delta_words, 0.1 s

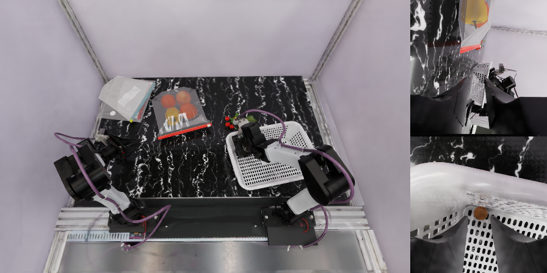R 152 916 472, -28 78 56, 90 2 43, 35. L -306 845 471, 62 24 75, 14 -97 19, 26. Camera 948, -1 86 51, 100 1 0

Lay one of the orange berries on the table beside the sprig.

R down 6 away 7 tipaway 1 cw 1 open 1 L right 0
